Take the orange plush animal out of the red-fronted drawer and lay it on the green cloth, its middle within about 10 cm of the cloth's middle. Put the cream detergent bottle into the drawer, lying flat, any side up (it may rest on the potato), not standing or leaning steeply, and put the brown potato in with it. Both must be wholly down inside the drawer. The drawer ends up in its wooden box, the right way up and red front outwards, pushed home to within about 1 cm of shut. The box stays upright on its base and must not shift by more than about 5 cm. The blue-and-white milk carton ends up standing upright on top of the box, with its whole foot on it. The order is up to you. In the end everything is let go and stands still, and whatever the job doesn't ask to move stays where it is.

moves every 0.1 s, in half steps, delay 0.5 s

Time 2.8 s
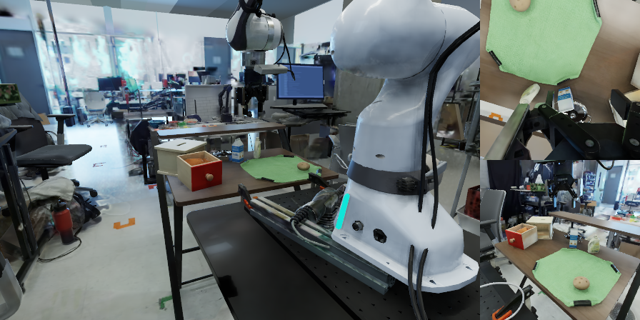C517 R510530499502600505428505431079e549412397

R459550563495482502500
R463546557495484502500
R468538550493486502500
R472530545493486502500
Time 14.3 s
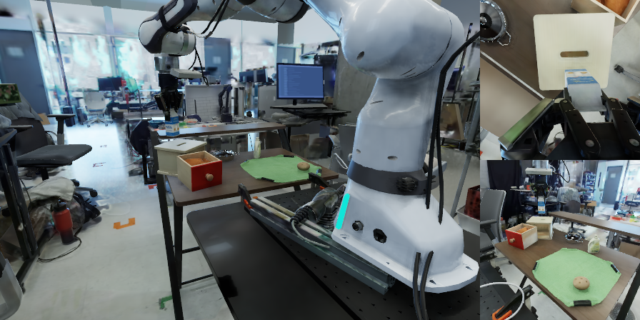C517 R431533497500600499457500410037e515448414

R496538505492498499490
R495546509495498502490
R488548515
R484538515500498506490
R481526516503498508490
R482514513503498508490
R488504510502498505490
R491502507503498503529
R491502507503498503529
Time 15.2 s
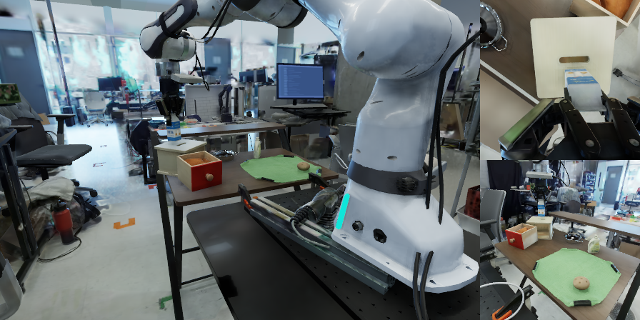C517 R432539496502600497457498410037e515450415

R491502507503498503529
R491502507503498503521
R491502507503498503513
R493502506
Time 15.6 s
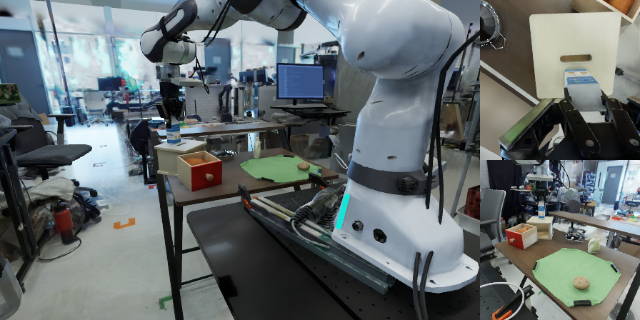C517 R432541497501600497456498410037e515451416

R494504504
R497504501
R498504499
R500504500
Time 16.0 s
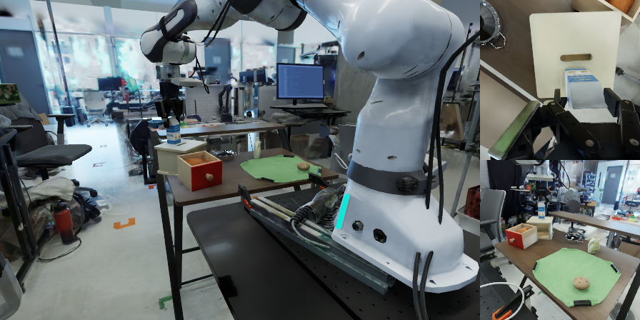C517 R431540497501600497456498410064e515451416

hold
hold
hold
R512460485496500499500
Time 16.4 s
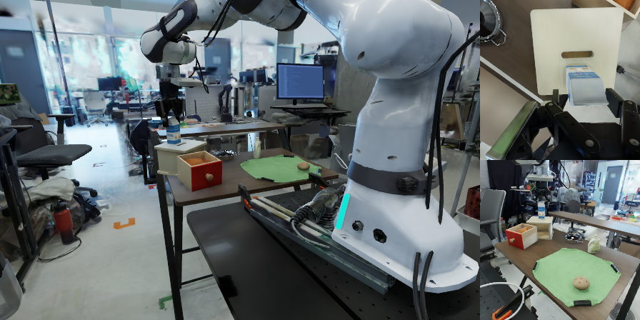C517 R431540498500600498457499410066e515452416

R523422473494498498500
R534402462496506499500
R543392450500514500500
R561420429500520500500
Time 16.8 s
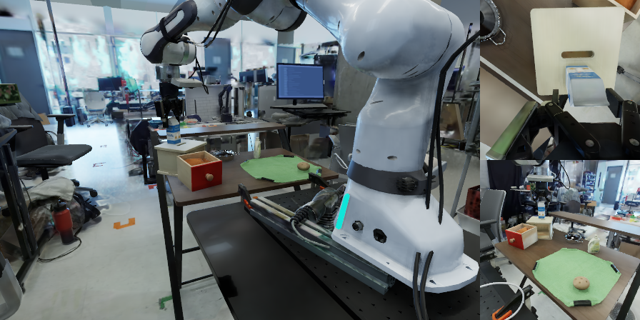C517 R430541498500600498457499410066e515451416

R579452412500524500500
R589480401498526499500
R579494417498522499500
R582500416498524499500
R582500414500526500500
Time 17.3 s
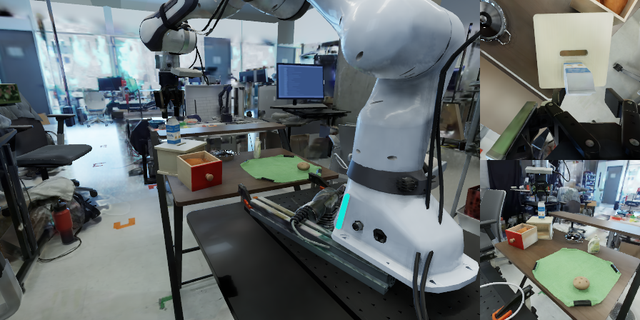C517 R431530496499600500456499410066e517444413

R587502407502528501500
R572496425502522501500
R569512426502524501500
R565528431501526503500
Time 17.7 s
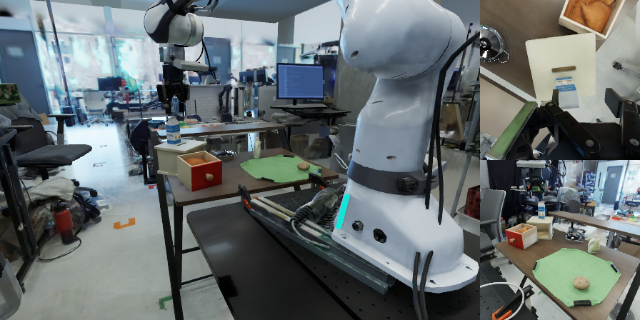C517 R438527487498600501449500414066e524430406

R566548429503530503500
R562564434503530503500
R556572438503530503500
R549570446504528501500
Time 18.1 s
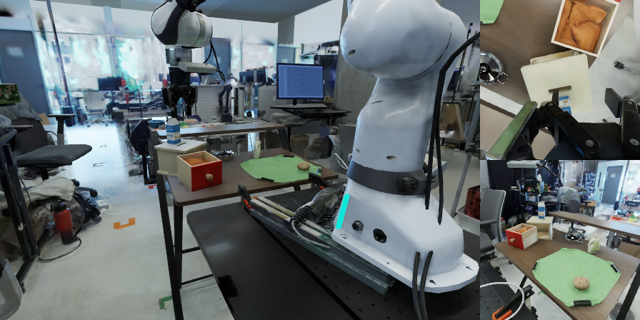C517 R446529478498600502441500419066e529421400

R537550459502522501500
R530540466503518499500
R525532473503516499500
R521530478504516500500
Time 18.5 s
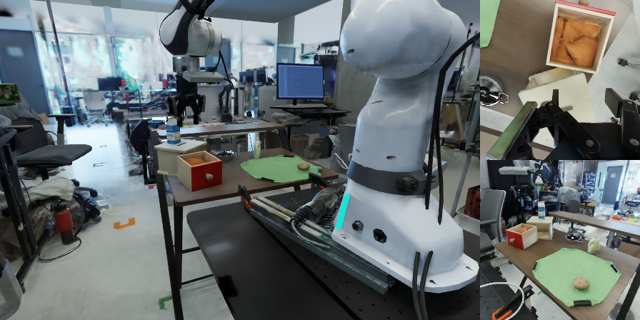C517 R453537471497600503432500427066e532417396

R519528479504514500500
R517526483503512499500
R514522486503510499500
R512520490503510499500
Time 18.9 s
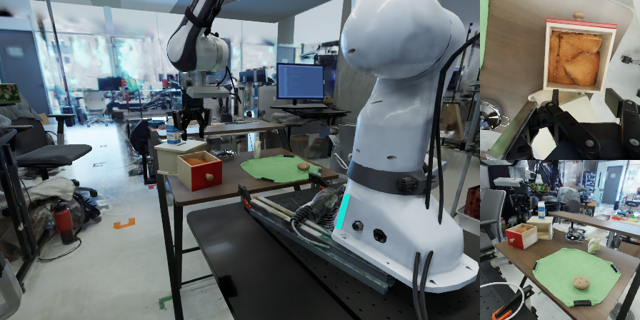C517 R457547466496600504426499433066e532417396

R510520491503510499500
R511520489503508499500
R511520489503508497500
R508514490501508496500
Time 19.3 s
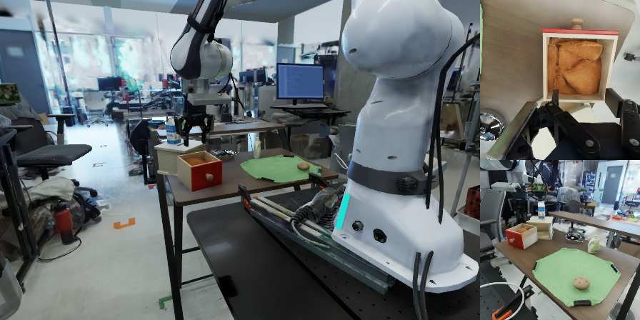C517 R459551463495600505422499437066e532417396

R507508494501506496500
R504504495
R505502498
R505502498
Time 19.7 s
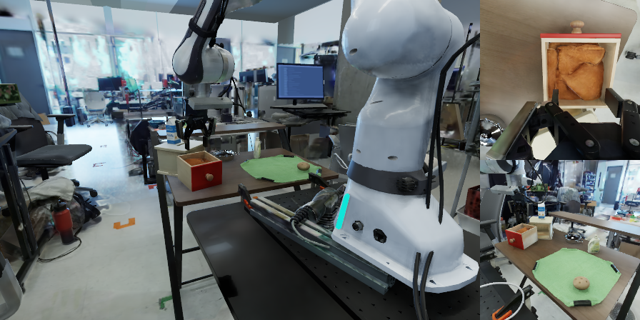C517 R460554463495600505421499439066e531418396

R505502498
R503502497
R501500496
R501500496
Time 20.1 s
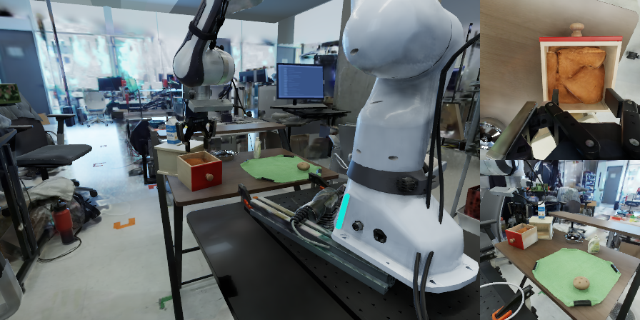C517 R460555462495600506420500440066e531418396

hold
hold
hold
hold
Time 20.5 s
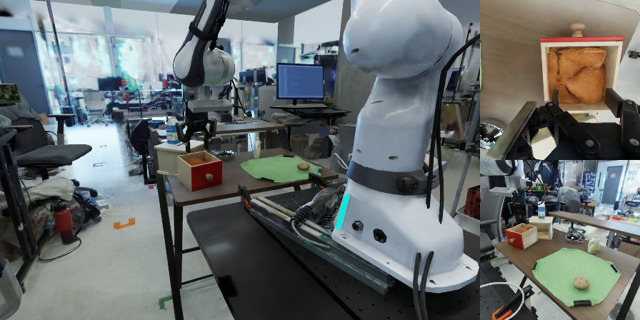C517 R461556462496600506419501441066e530418396

hold
R498522506501500503500
R493544512503500503500
R492566516
R492580516504500500500
R491574514
R486564514
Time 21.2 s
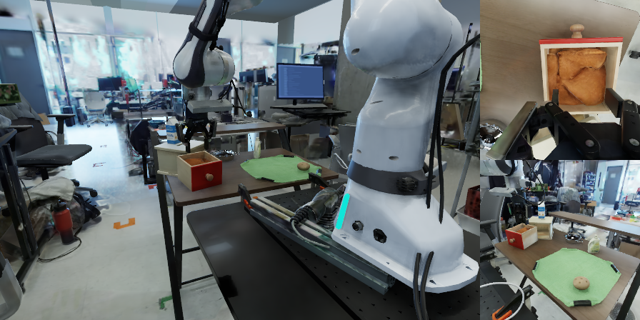C517 R461556462496600506419501441066e530418396

R484546515
R483532517
R485524518
R485520516
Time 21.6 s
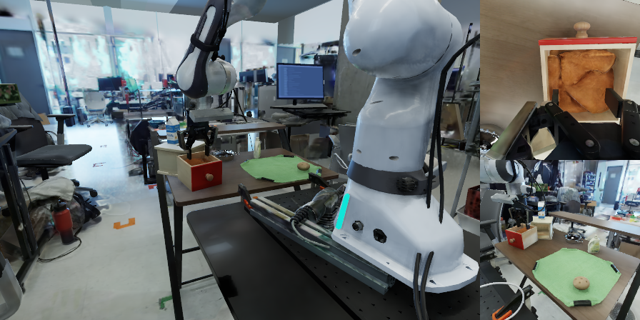C517 R461563463496600508419501441066e528421399

R488512510
R492506505497500501500
R492504505497500501460
R492502505497500501460
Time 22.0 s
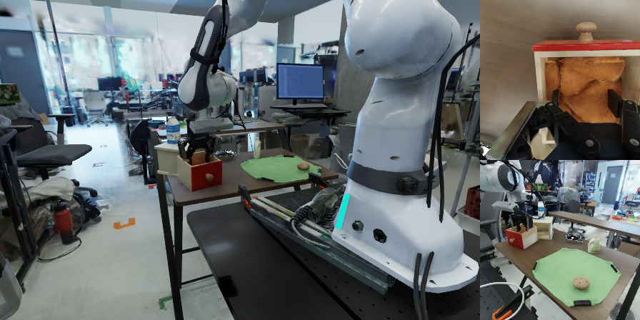C517 R461570463496600508419502441066e525425401

R492502505497500501460
R492502505497500501460
R492504505497500501460
R492504505497500501460
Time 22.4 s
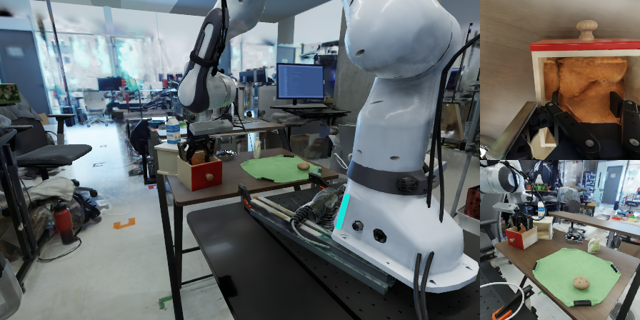C517 R461571463496600509419502441065e524426402

R493504506497500501460
R494504504
R495504502
R496504500
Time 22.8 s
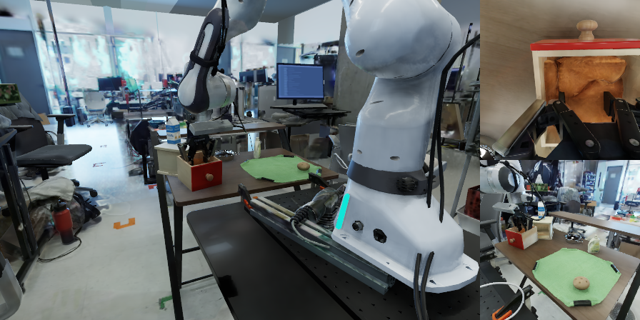C517 R461571463496600509419502441051e524426402

hold
R513466483496500499490
R528430466497500497490
R530398462494498498490
